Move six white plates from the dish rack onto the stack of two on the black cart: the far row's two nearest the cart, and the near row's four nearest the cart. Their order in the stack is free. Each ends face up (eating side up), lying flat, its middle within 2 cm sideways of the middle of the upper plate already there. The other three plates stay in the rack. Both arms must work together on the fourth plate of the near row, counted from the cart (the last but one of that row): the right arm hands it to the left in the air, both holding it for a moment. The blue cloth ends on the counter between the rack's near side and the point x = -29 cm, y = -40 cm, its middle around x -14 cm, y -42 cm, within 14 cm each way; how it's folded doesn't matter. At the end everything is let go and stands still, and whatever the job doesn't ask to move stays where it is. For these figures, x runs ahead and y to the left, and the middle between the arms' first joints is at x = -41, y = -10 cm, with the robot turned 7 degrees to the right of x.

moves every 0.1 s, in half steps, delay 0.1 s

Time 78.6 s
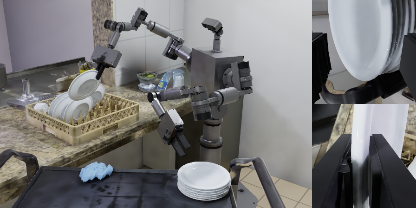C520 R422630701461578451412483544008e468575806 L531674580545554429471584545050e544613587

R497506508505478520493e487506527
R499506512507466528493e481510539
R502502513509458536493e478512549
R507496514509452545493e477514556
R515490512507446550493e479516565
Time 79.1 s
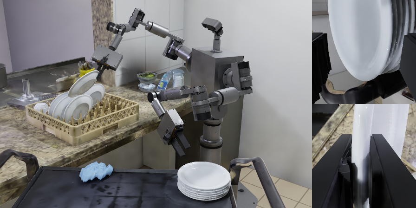C520 R422630702457570444411457515008e464577815 L531674580545554429471584545050e544613587

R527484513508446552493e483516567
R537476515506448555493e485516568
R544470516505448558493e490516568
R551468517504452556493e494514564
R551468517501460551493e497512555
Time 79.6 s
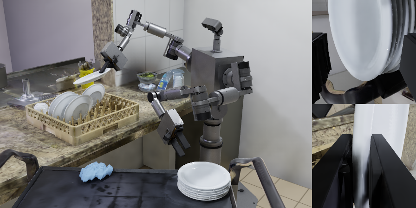C520 R431623705458551425449418473008e460581833 L531674580545554429471584545050e544613587

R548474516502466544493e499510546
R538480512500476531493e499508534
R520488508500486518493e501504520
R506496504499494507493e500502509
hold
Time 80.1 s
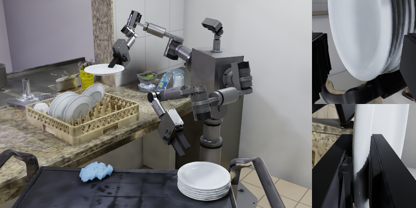C520 R441618708464540416484408464008e460583842 L531674580545554429471584545050e544613587

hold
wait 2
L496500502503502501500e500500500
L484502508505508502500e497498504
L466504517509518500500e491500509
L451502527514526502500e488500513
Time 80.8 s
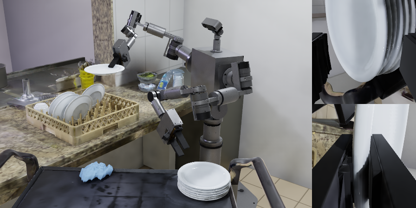C520 R441618708464539415484408464008e460583843 L529675581542556428473583549050e544612588

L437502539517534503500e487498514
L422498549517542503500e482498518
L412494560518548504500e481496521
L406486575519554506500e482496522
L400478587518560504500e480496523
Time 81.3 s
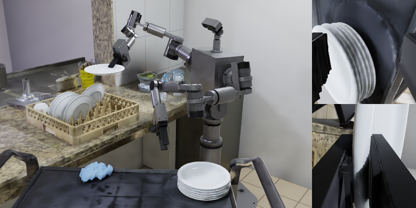C520 R441618708464539415484408464008e460583843 L508674594512569428494573569050e539612593

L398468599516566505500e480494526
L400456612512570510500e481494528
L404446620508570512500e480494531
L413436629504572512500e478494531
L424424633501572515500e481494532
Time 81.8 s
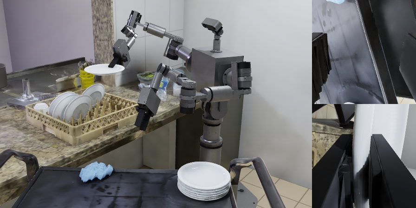C520 R441618708464539415484408464008e460583843 L481663624464575445537566566050e534611600

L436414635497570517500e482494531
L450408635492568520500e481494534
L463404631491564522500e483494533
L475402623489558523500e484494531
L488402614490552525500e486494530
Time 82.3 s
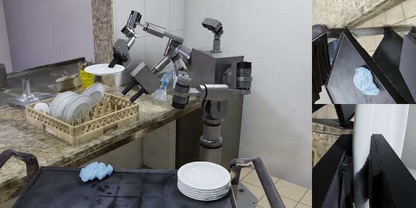C520 R441618708464539415484408464008e460583843 L465639660425563479557577529050e529609608

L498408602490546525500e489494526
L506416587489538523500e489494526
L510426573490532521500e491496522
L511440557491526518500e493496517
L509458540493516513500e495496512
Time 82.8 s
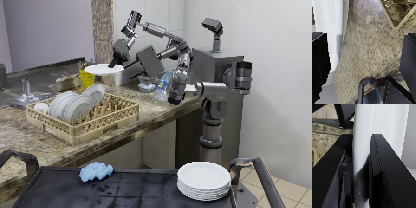C520 R441618708464539415484408464008e460583843 L465616684410544505544590500050e526608614

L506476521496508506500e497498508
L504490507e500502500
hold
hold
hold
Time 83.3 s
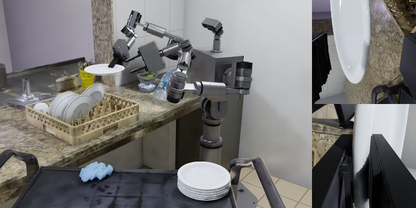C520 R441618708464539415484408464008e460583843 L467611689409540510540592495050e525608616

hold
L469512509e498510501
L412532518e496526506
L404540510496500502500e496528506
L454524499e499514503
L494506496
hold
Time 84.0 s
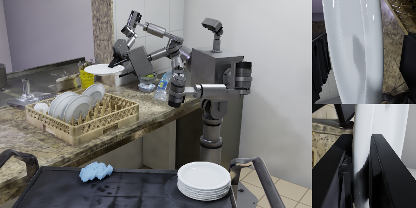C520 R441618708464539415484408464008e460583843 L452617691409539510539592494050e525612617

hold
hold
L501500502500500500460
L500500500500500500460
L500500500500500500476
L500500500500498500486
